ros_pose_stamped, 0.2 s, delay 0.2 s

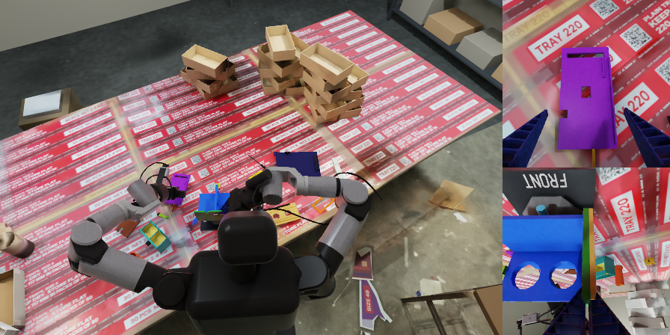R 296 78 162, 3 65 -76, -100 4 0, 6. L 473 310 57, 59 -12 -80, -21 -98 0, 100. Camera -200 -37 1220, 55 -1 -83, -6 -100 -3
right_pose: {position: {x: 0.2962, y: 0.0783, z: 0.1622}, orientation: {x: -0.649, y: 0.677, z: 0.239, w: 0.251}}
right_gripper: {position: 0.0061}
left_pose: {position: {x: 0.4733, y: 0.3097, z: 0.0568}, orientation: {x: 0.942, y: -0.100, z: 0.318, w: 0.031}}
left_gripper: {position: 0.0998}

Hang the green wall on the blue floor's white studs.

right_pose: {position: {x: 0.2960, y: 0.0782, z: 0.1550}, orientation: {x: -0.649, y: 0.675, z: 0.238, w: 0.256}}
right_gripper: {position: 0.0000}
left_pose: {position: {x: 0.4735, y: 0.3100, z: 0.0568}, orientation: {x: 0.942, y: -0.101, z: 0.318, w: 0.031}}
left_gripper: {position: 0.1011}
